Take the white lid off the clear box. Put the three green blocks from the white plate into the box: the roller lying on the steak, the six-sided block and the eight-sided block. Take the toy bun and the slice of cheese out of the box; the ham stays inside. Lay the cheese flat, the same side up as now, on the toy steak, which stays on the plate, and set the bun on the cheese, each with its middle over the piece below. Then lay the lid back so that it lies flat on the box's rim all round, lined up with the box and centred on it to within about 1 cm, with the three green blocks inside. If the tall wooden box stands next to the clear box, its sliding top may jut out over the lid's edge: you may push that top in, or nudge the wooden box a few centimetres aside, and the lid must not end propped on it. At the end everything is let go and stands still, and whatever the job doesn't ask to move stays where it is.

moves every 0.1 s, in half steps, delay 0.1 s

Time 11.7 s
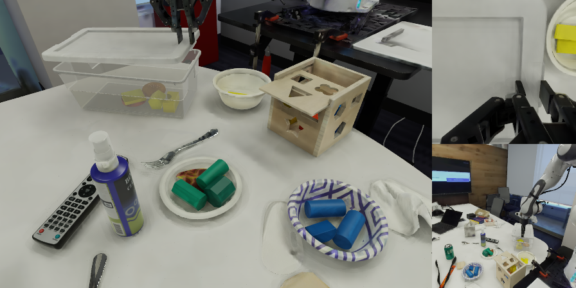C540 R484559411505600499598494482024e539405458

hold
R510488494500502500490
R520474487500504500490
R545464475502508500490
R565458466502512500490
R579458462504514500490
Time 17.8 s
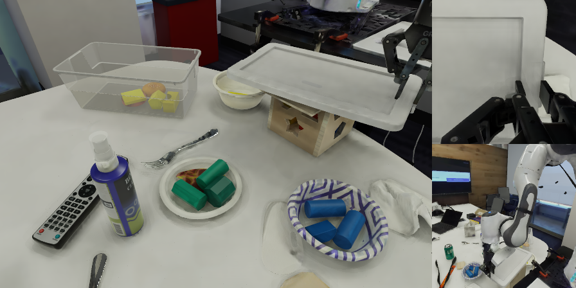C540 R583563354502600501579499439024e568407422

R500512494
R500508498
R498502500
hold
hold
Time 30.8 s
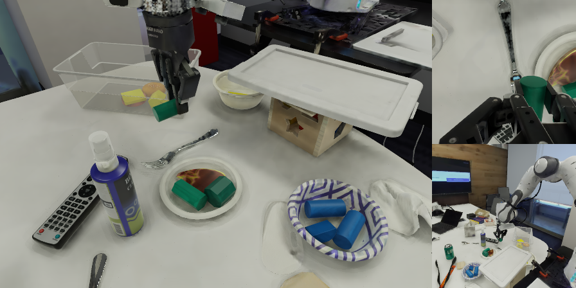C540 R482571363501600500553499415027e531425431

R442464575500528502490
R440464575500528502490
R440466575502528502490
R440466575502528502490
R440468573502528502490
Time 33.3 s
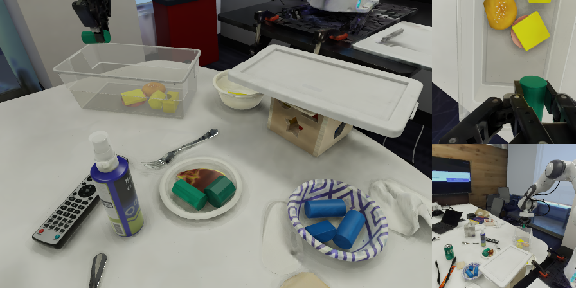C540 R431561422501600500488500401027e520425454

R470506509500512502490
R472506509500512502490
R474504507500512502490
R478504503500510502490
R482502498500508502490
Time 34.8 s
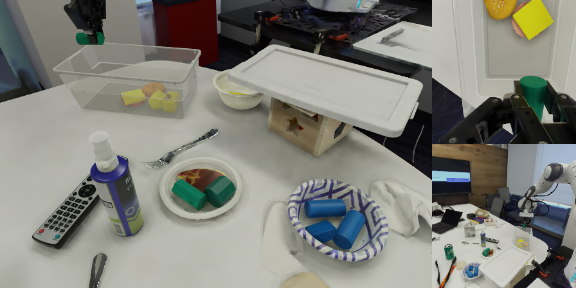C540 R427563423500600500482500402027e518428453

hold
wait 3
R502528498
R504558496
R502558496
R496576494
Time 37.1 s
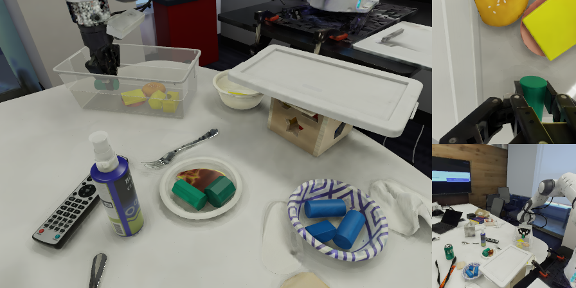C540 R429595424503600501481501402027e510451451

R488518496498500506490
R488516496498500506490
R488512496498500506490
R488508496498500506490
R488506496498500508490
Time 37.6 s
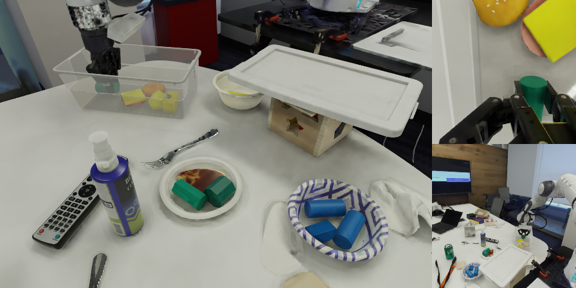C540 R429597424503600501481501402027e509453451

R490506496498500506490
R494506498
R498504498
hold
hold
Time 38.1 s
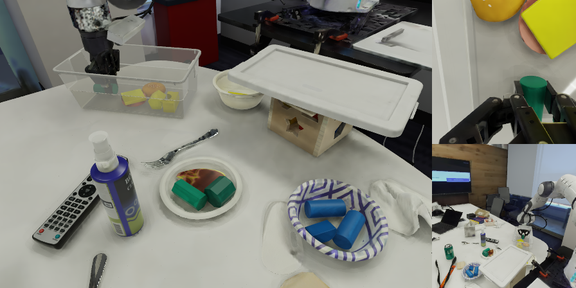C540 R427597423501600500481500402027e509453450

hold
hold
hold
R500498500500500500514
R500498502500500500514
R500496502500500500514
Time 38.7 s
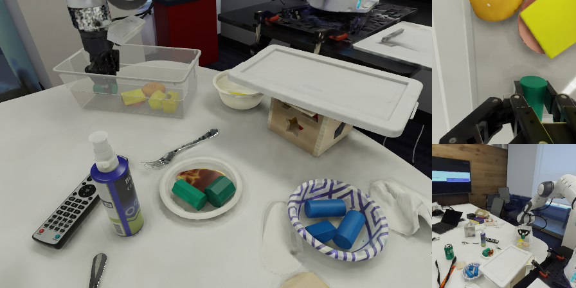C540 R427598423501600500481500402031e509453450

R500496500500500500506
R500488500
R502480500
R502458500
R504440500
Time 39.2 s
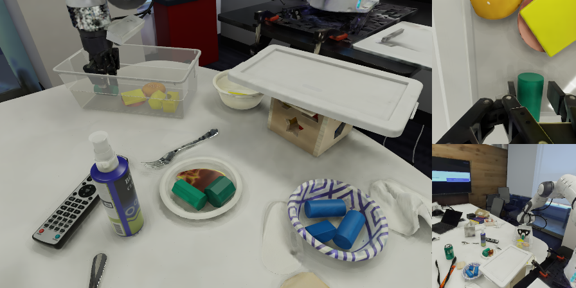C540 R426597423500600499481499402042e509452450

R514408496502502498500
R526382493502504496500
R551372473502508494500
R573370460502512494500
R587392448504514492500
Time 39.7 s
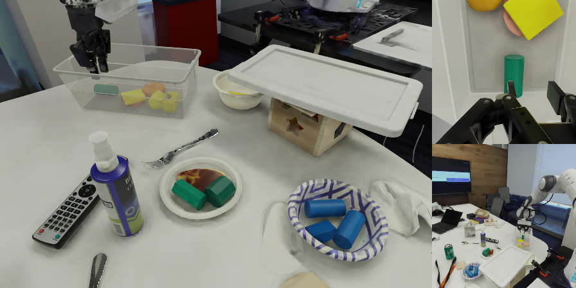C540 R424582419497600498479498402042e513443449

R595414446504514492500
R595432450504514492500
R593448452504514492500
R589456454504516494500
R585460454504516494500
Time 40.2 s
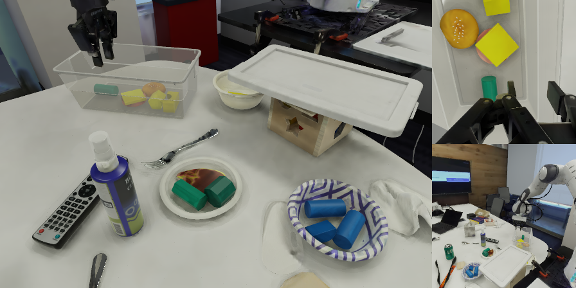C540 R436568405498600498472498404042e521429444

R583464450504516496500
R583466446502514496500
R581468446502514496500
R581472444502514496500
R579476444502516498500
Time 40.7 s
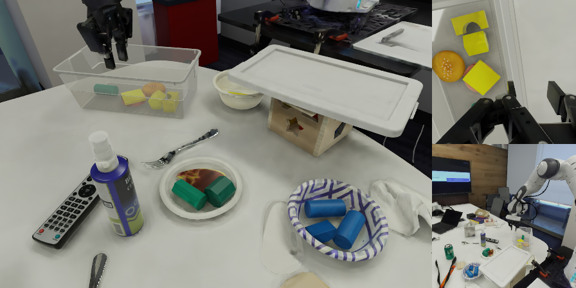C540 R448564392499600499464499407042e527424438

R577478446502516498500
R575482444502516498500
R575484444502514498500
R573486444502514498500
R573488444502514498500
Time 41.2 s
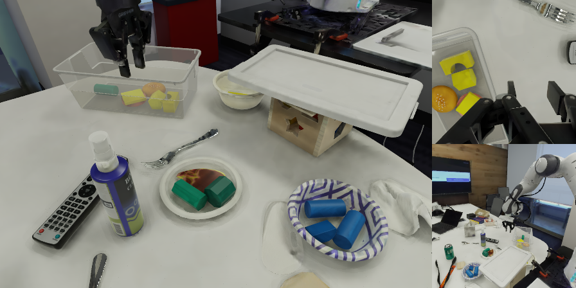C540 R461562378500600499456499410042e533421432

R571490442502516500500
R569492444502516500500
R569494442502516500500
R569496442502514500500
R567498442502514500500
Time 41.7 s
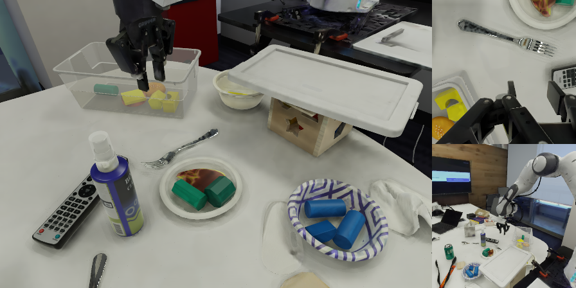C540 R473562364500600499448499414042e539421426

R567500442502514498500
R566504440502516498500
R562508440502516498500
R560512435502516500500
R558518433502514500500
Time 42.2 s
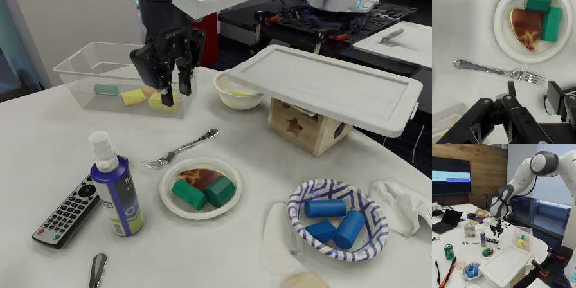C540 R486562351500600499441499419041e544421420

R556522431502514498500
R554526431502514498500
R548526437504514498500
R541526447504512498500
R533524457504512498500
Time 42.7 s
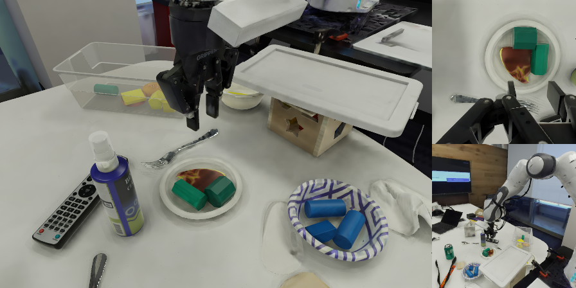C540 R497564338499600498435498424041e549424414

R523520471504508498500
R517518478506508498500
R514518484506506496500
R514518486506506496500
R514518488504506496500
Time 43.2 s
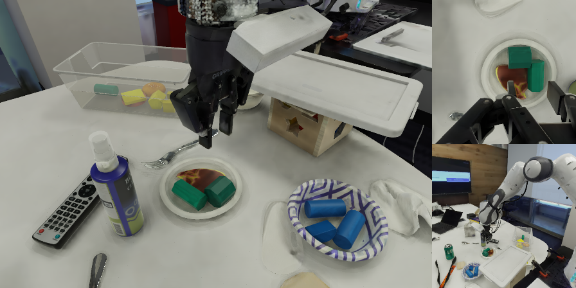C540 R501567332499600498432498426041e551427410

R514518490504506496500
R514516490504504498500
R514516490504504498500
R512514492504504498500
R508512496
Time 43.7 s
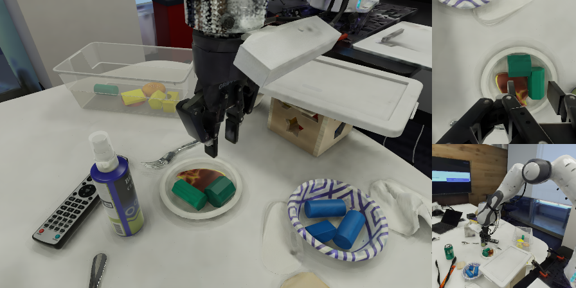C540 R503569329499600498431498428041e552429408

R504508498
R502506500
R502506502
R502506504
R502504502
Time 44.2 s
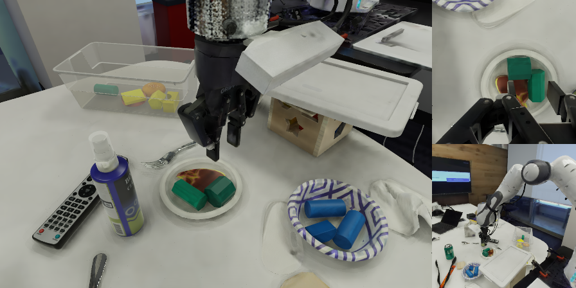C540 R504570329499600499430499429041e552430408

hold
hold
hold
hold
hold
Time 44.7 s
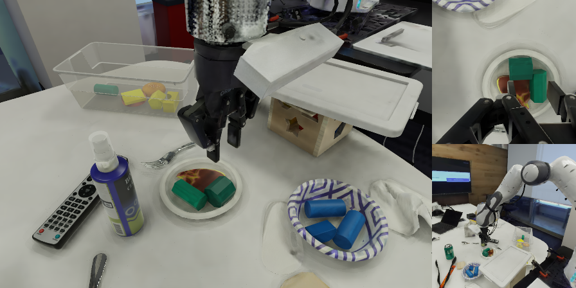C540 R504570329500600500430500429041e552431407

R502530502500496500517
R502560502500492500517
R500560500500492500513
R498572496498490500500
R494572490496490502500
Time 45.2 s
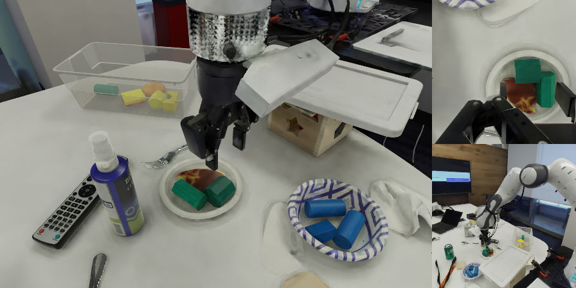C540 R505576331501600502430502429058e551435406

R494570488494492502500
R492554486494492502500
R492546486494492502500
R492538484494494502500
R492534486494494502500
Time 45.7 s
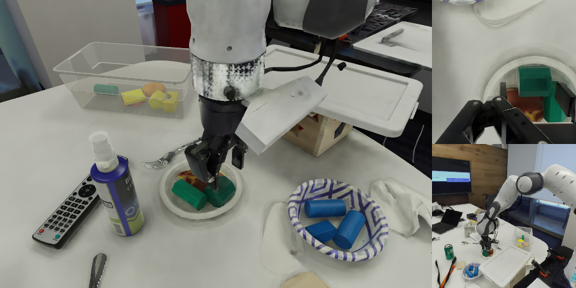C540 R505587331501600503431503427058e549443403

R494528486494494502500
R494526488494494502500
R494522488494494502500
R494522488494494502500
R494516488492494502500
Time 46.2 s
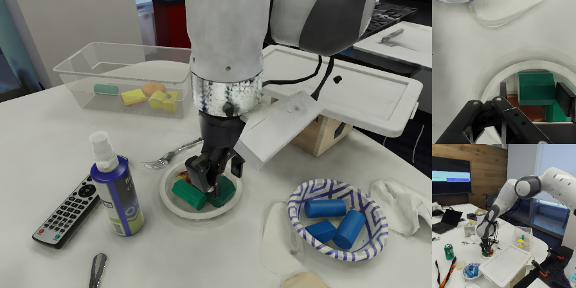C540 R505592331501600503431503427058e549447402

R494516488492494502500
R496516490494494502500
R496512490494494502500
R496508490494494502500
R496506490494494502500
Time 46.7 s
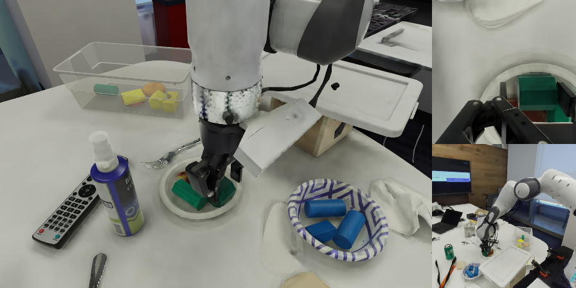C540 R505595330501600503432503427058e548449401

R496504490494494502500
R496502490494494502500
R498502492494496502500
R500502496
hold
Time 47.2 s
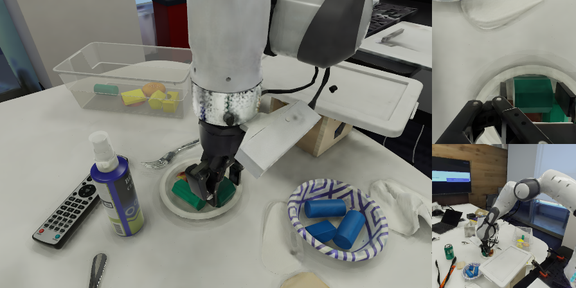C540 R504595329500600501433501426058e548449401

hold
R500498506
R500498506
R500496506
R502496504
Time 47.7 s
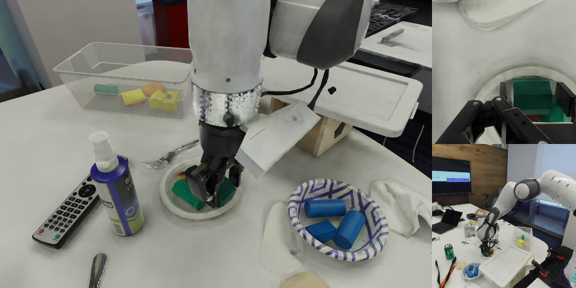C540 R504596329500600500433500426058e548450401

R502496502
R502496502
R502494502
R500494502
R500494502
R500494502502500500460
R500496502502500500460
R502498502502500500460
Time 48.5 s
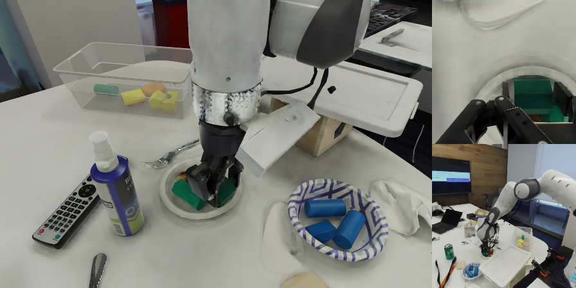C540 R504596329500600500433500425049e548449401

R502498502502500498460
R502500502502500498460
R502500502502500498460
R502500502502500498460
hold
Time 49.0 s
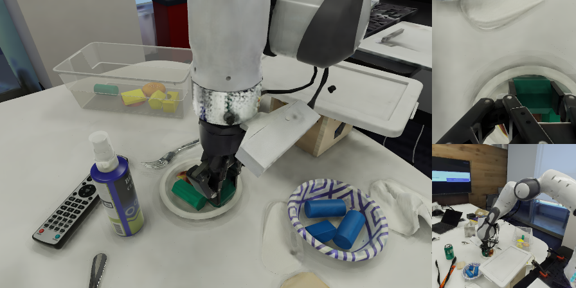C540 R504595329500600500434500425040e548449401

hold
hold
hold
hold
hold
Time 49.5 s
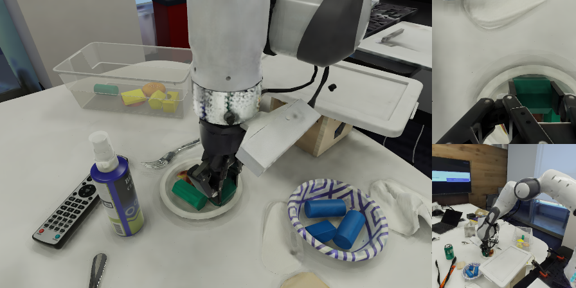C540 R504595329500600501433501425040e548449402

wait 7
R500494500
R500486500
R500468500
R500450500
R498434506500502500490
R498424512500504500490
R487420534500510500490
R475420551500516498490
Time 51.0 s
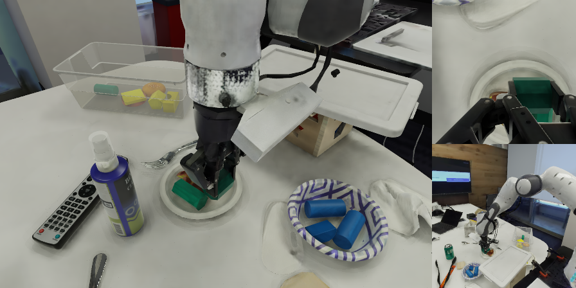C540 R503588327500600500433500426040e548445403

R462428569500522498490
R454434579500526498490
R454442581500526498490
R454450581500528498490
R456454579498528498490
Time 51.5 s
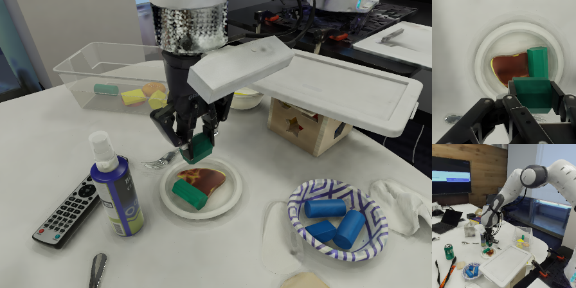C540 R493575337501600499425500433040e545434410

R456456577498528498490
R454460577498528498490
R450460577498530500490
R452462575498530500490
R450464575498530498490
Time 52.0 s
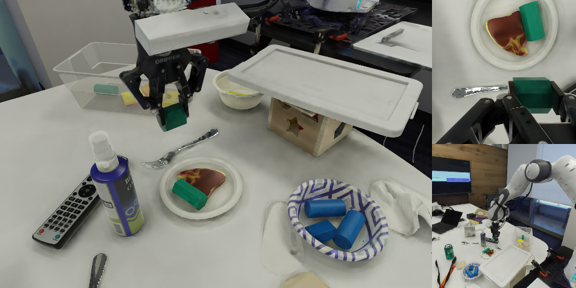C540 R481569350502600498416500445040e542428416

R450466575498530498490
R450468573498530498490
R448470573498530500490
R448470573498530500490
R450472571498530500490
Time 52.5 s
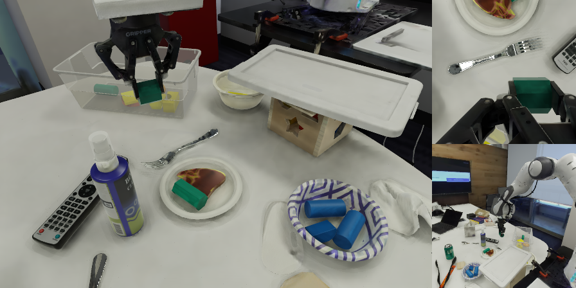C540 R470564361502600496410500457040e539424422

R450474573498530498490
R448474573498532498490
R448476571496532498490
R444478569496532500490
R442478569496532500490
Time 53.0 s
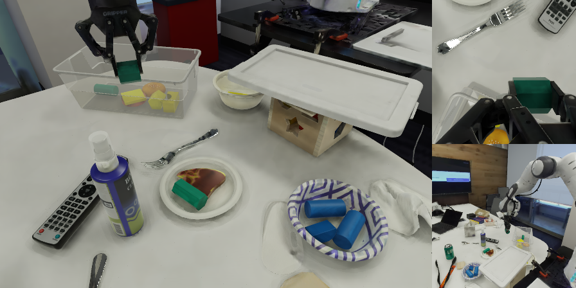C540 R459561375502600495404501472040e536423427

R442480567498530500490
R440482565498530500490
R438482562498532500490
R438486560496532500490
R434490560496532500490
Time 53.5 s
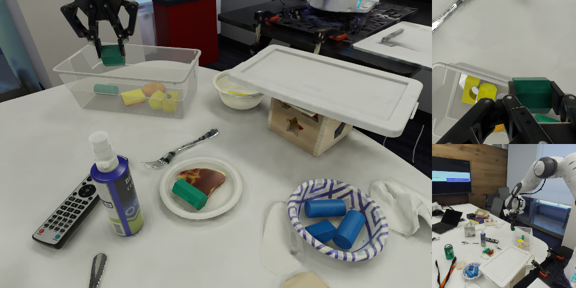C540 R446558390501600493401500489040e532422433

R432496562496532500490
R430500562498530500490
R433510554498528500490
R439518544498526500490
R447522535498524502490
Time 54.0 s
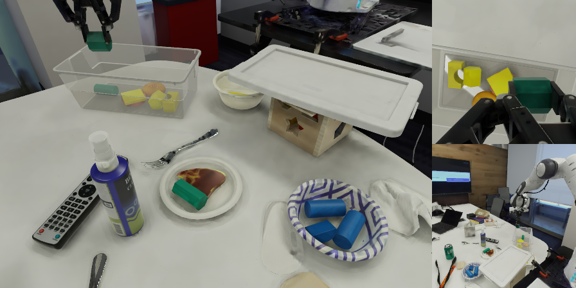C540 R435556403500600491400501504040e528423438

R455522527498520502490
R462520519500518502490
R468514511500514502490
R474516507500514502490
R478518505500512500490
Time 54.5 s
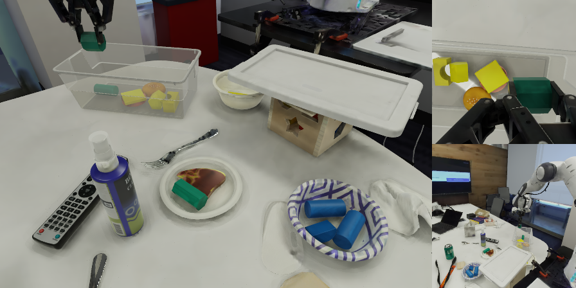C540 R429558408499600490401501512040e525427440

R480520505500512500490
R478522507500512500490
R478524507500512502490
R480520505500510502490
R482516504500510502490
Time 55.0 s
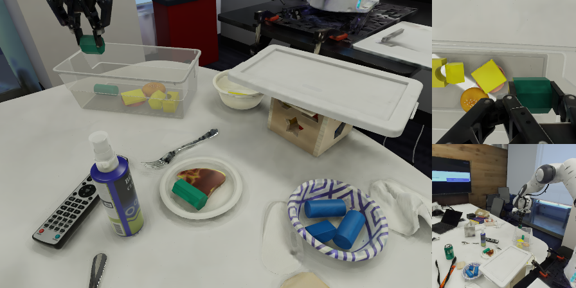C540 R428561410500600490401501515040e523429440

R484510500500508502490
R484508500500508502490
R486506498500508502490
R488506500500508502490
R490506500500506502490
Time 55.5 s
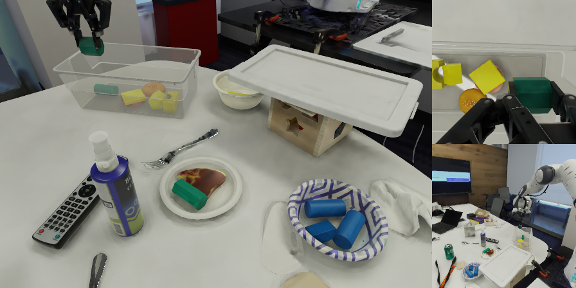C540 R427562410500599490401501516040e522430440

R492506500
R496504498
hold
hold
hold
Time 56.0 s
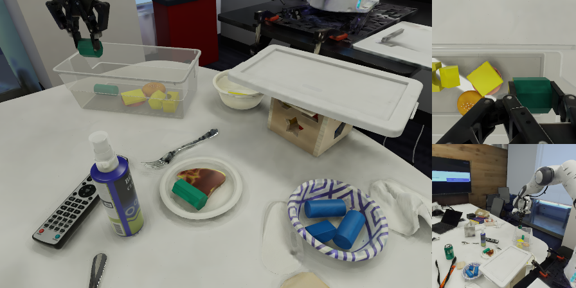C540 R426562410499599490402501519040e522431439

hold
hold
hold
hold
hold
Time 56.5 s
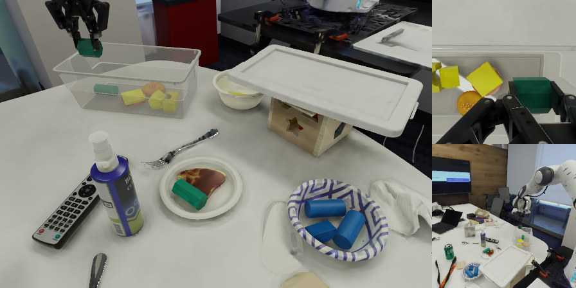C540 R426562410499599490402501519040e522431439

hold
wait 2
R502530502
R504558502
R502586502
R500600498
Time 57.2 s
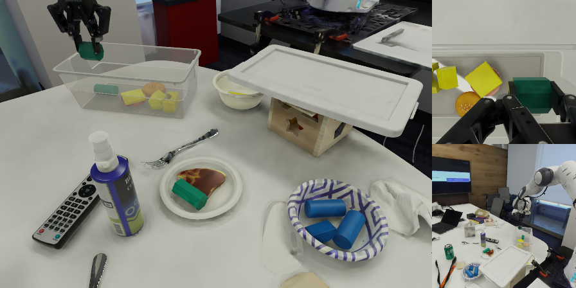C540 R426566411498600491402500519040e521433438

R496598494
R490588492
R486576492
R484564492496496502490
R484542492494496502490
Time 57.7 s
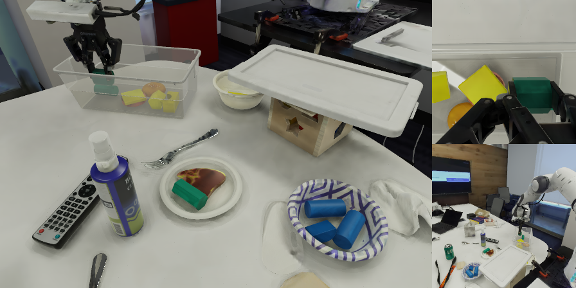C540 R428583411498600493402500520040e518443436

R484534490494496500490
R486528490494496500490
R486526490494496500490
R488522490494496500490
R490522490494496500490
